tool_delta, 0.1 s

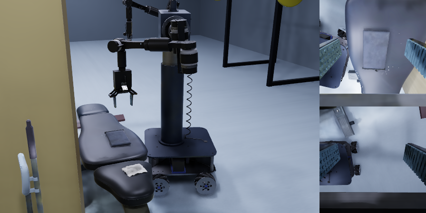R -240 483 2702, -1 100 -1, -2 1 100, 84. L -202 640 1755, -1 100 0, -92 -1 -38, 84. Base. Camera 888, 0 34 94, 100 0 0

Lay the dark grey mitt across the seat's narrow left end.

R500500500500500500500 L490499532500500458500 B500500500
